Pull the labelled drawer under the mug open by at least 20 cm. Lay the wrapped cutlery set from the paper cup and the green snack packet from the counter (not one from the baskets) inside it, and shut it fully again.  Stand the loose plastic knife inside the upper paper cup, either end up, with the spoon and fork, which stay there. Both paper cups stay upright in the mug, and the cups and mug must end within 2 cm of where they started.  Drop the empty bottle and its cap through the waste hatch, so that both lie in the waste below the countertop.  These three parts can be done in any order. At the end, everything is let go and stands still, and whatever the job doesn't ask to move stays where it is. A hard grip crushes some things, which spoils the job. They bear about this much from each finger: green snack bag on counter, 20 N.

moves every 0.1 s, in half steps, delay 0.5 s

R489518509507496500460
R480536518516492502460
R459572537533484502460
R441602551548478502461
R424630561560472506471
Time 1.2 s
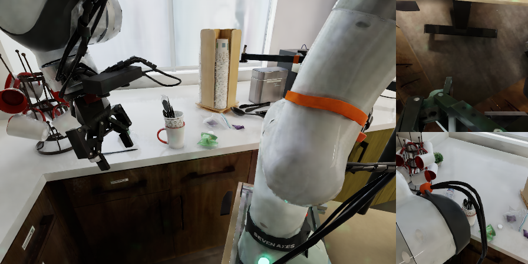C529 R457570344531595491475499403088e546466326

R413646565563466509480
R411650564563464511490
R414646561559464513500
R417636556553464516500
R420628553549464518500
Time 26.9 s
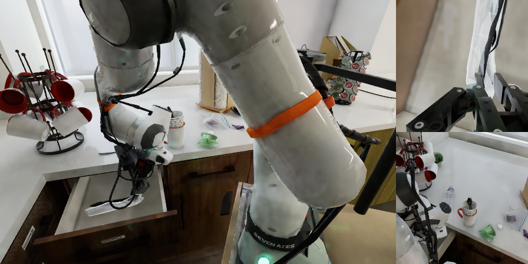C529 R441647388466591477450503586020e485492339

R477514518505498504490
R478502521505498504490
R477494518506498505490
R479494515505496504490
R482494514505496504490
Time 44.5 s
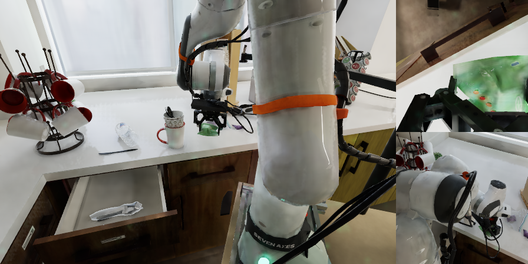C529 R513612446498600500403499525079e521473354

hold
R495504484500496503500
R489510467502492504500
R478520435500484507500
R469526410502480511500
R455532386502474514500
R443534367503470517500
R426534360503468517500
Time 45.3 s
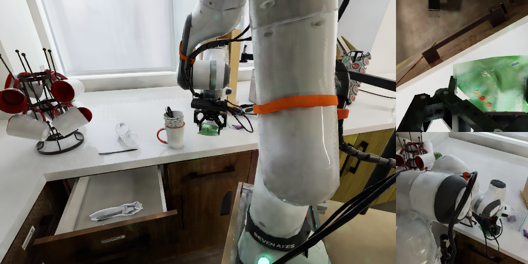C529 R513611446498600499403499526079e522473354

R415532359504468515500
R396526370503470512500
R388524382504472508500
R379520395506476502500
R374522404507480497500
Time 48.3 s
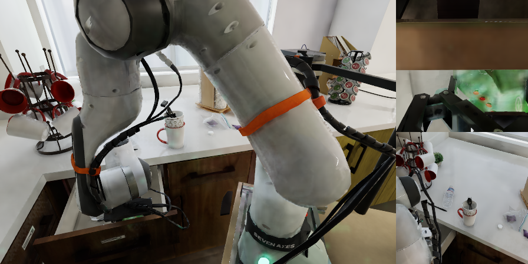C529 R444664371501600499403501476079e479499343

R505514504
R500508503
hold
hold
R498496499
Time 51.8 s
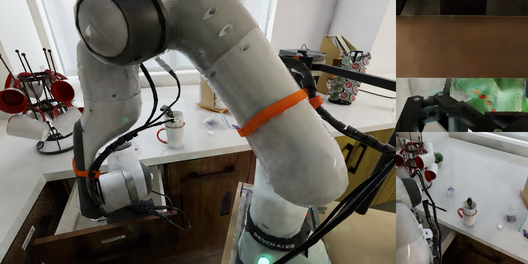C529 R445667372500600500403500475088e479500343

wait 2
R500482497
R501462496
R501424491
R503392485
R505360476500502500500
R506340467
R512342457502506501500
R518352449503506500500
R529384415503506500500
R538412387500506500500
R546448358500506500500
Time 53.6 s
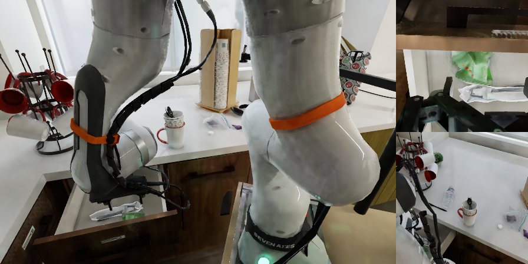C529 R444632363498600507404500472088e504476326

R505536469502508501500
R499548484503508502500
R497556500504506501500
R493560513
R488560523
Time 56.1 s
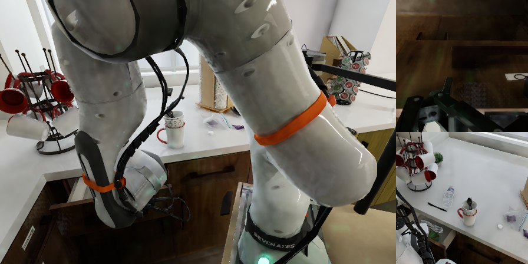C529 R441647388490592537403500475088e481495323

R466500581515498503500
R468500571513498502500
R470500562513498502500
R471498558512498501500
R472498556510498503500
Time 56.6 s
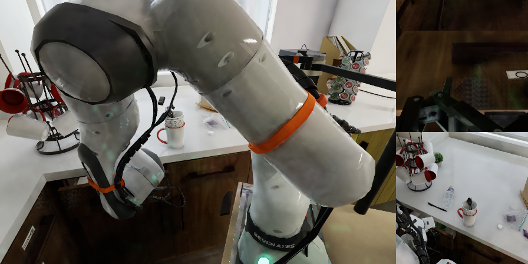C529 R437647405488587548403500476088e475503325

R472498556510498503500
R472496559509498501500
R472496559509498501500
R472496559509498501500
R475496548509498501500
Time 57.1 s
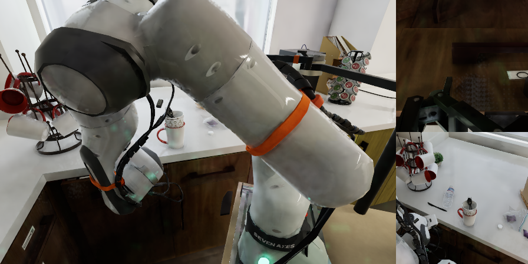C529 R435647413487584552403500476088e472508327

R476496540507498500500
R479496532507498500500
R479496529506498502500
R479494529506498502500
R479494529506498502500
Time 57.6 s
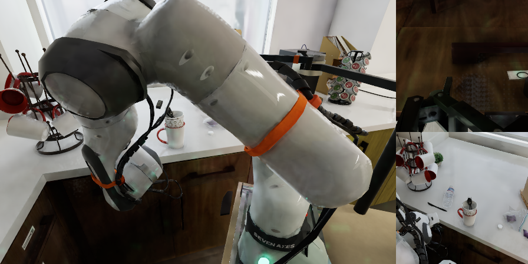C529 R433648418487583554403500476088e471510329

R480494530506498502500
R480494530506498502500
R482494529
R483492530
R483492530
R498484496502500501500
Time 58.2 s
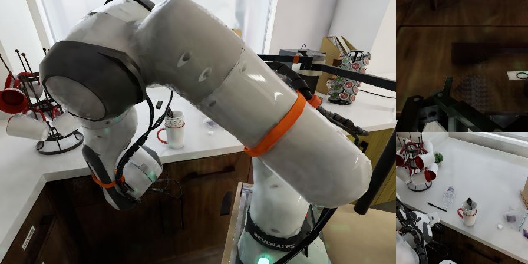C529 R433648419487583554403500475088e471510329

R512476459500498500500
R519442437
R525410414
R524366419
R524338429493502500500
R520336462481498496500
R514346491470494493500
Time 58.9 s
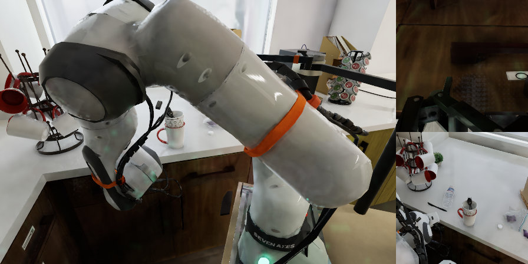C529 R433647418486583555404501473088e472508326

R506380529455486487500
R495406561443480483500
R481420578440474484500
R465418589442472485500
R455418586445468484500
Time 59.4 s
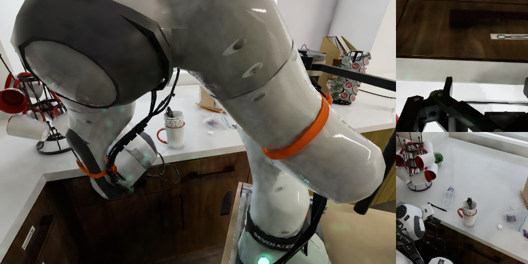C529 R431622414485580558404502472088e482496315

R446422577447466484500
R446438564456468483500
R446452557460470483500
R448474548466474483500
R448488544470476483500
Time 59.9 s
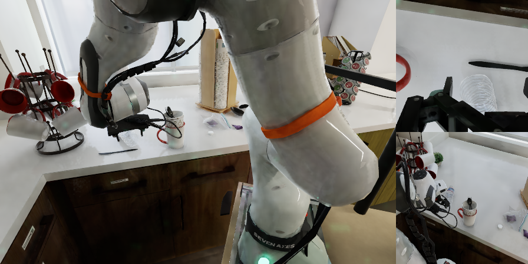C529 R432605432491594532408504462088e495482333

R453506535475480484500
R456516527479484488500
R460536518481486491500
R464550509483488493500
R468552499486492495500
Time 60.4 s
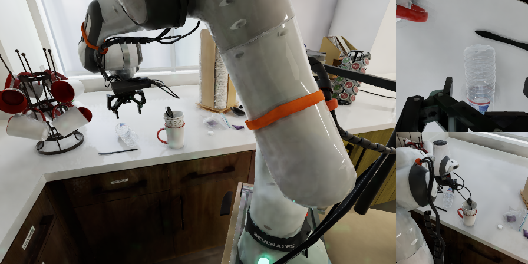C529 R428590448497600506416501446088e494486350

R473550490490494497500
R473532483491496499500
R474514478492498501500
R475502477493498503500
R478496476492498504500
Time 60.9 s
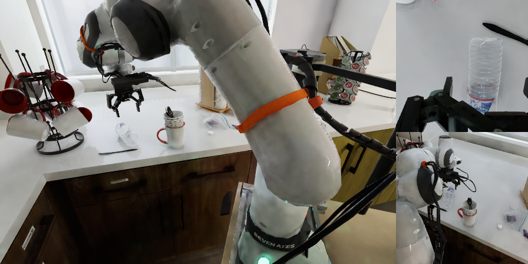C529 R425595456505600497421502439088e487498360

R480496476492498504500
R480496476492498504500
R484498478493500503500
R489498485
R495500494
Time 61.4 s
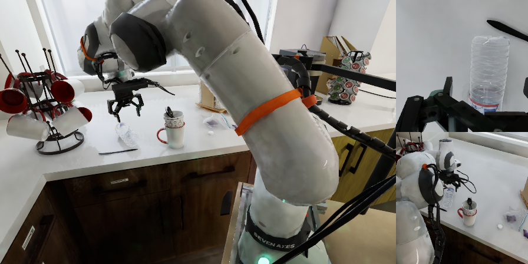C529 R424599457506600497422503438088e485502363

R498500499
hold
hold
hold
hold
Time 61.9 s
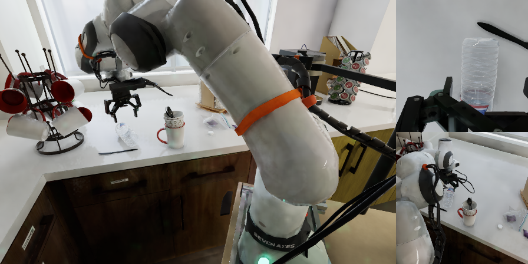C529 R421599454505600493422499437088e485502363

hold
R504520495
R507538490
R513564485501504498500
R517584483
R516586485
R515578486
R511568488
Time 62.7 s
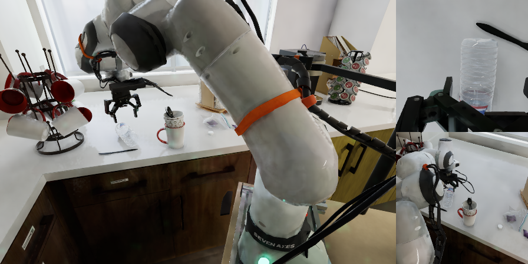C529 R422599453505600493422499437088e485503363

R510560490504502501500
R509550491
R509544494
R507528497
R506516499
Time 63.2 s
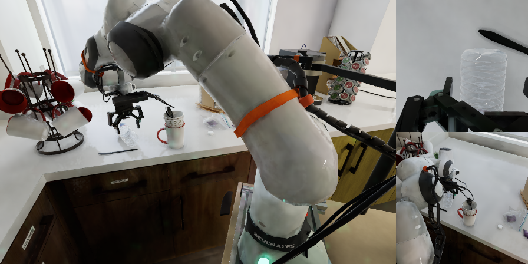C529 R424614451506599491421500439088e482506363

R506506499
R504502498
R504502498
R505500496
R505498494
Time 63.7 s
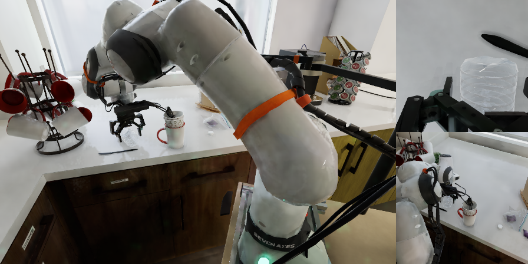C529 R424622450507599491420500439088e481508363

R505494494
R504492495
R502492497
R503494500
hold
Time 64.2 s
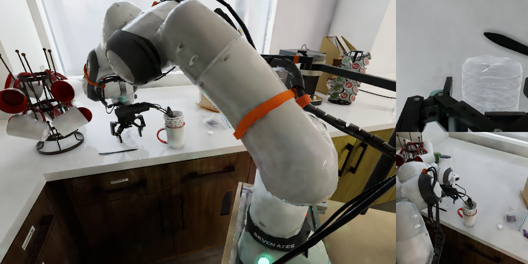C529 R424623450506600493420501440088e481508363

hold
hold
hold
hold
hold
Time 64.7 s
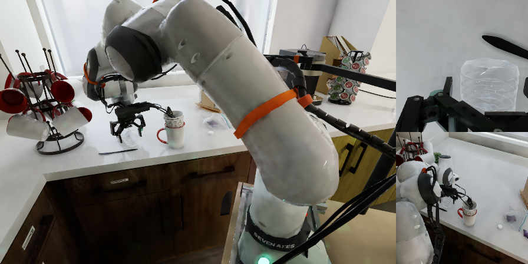C529 R425622450505600493421500439088e481507362

hold
R500502503501500498460
R499502502501500498460
R499502502500500500460
R499504502500500500460
R500504503500500500460
R500504503500500500460
R500504503500500500460
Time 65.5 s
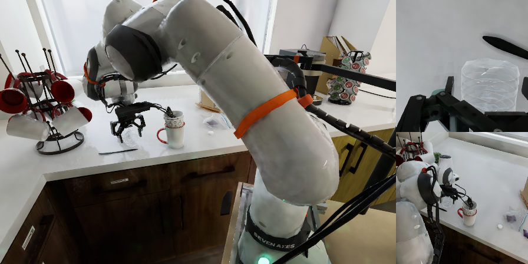C529 R425621450505600493421500439075e481507362

R500504503500500500460
R500504503
R500504503
R500504503
R500504503
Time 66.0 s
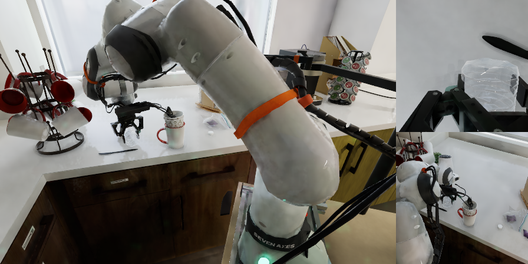C529 R425621450505600493421500439061e481507362

R500504503
R500504503
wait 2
R499482504
R501462506
R506436512503502500490
R508412516503504500490
R509408511502506501490
R512414504
R510434493
R509454487
R507466483
R507472483
